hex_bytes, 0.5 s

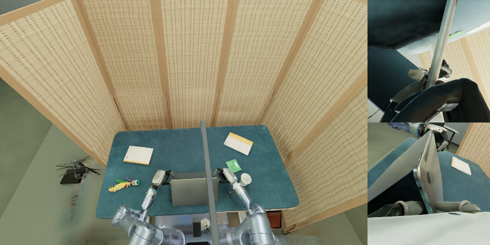R 187 1146 459, -94 34 1, -11 -34 93, 16, tips -8 98 109, -29 117 143, -33 74 91, -46 78 77, -59 77 63. L -95 1150 452, 96 28 -1, 11 -34 93, 17, tips 4 107 101, 25 123 129, 34 86 85, 42 90 62, 55 91 47. Camera 1272, -2 78 63, 100 2 0

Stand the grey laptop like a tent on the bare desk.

8178324F87FB7F8815A3E7EE7E083C7FF8468118008008008008008008008008007B98044EE7FB8207F99EF8107DC8457F6844815800800800800800800800800800
